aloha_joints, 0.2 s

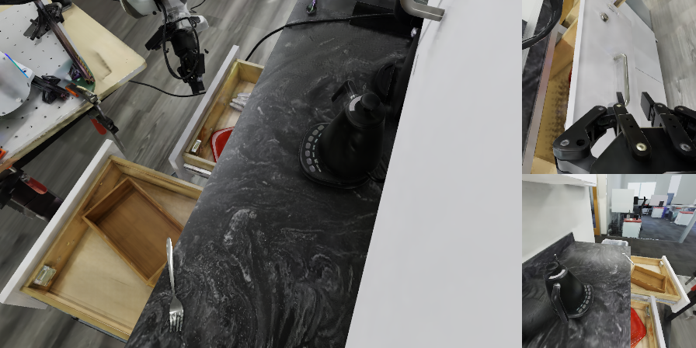R joints 54 72 31 -100 -87 90 51, 219 413 -103, 75 -43 -51, -64 -23 -74, 30. Camera 844 22 714, -30 33 -90, 75 66 -1
[0.941, 1.262, 0.547, -1.747, -1.518, 1.565, 0.891, 0.34]

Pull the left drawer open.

[0.755, 1.020, 0.611, -2.030, -1.548, 1.711, 0.718, 0.34]
